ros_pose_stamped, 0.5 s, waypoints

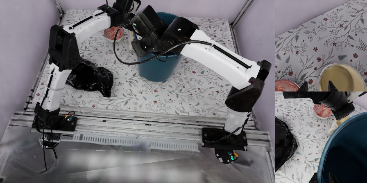R 286 25 269, 57 37 -73, 62 -78 10, 19. L 552 79 135, 66 -28 -70, -48 -87 -10, 30. Camera -155 4 768, 42 2 -91, 8 -100 2
right_pose: {position: {x: 0.2857, y: 0.0252, z: 0.2695}, orientation: {x: -0.872, y: -0.326, z: -0.356, w: 0.078}}
right_gripper: {position: 0.0190}
left_pose: {position: {x: 0.5520, y: 0.0788, z: 0.1354}, orientation: {x: 0.888, y: -0.248, z: 0.383, w: 0.051}}
left_gripper: {position: 0.0297}

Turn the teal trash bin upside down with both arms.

right_pose: {position: {x: 0.2917, y: 0.0439, z: 0.3113}, orientation: {x: -0.851, y: -0.308, z: -0.414, w: 0.095}}
right_gripper: {position: 0.0399}
left_pose: {position: {x: 0.5329, y: 0.0919, z: 0.1608}, orientation: {x: 0.898, y: -0.251, z: 0.358, w: 0.046}}
left_gripper: {position: 0.0298}
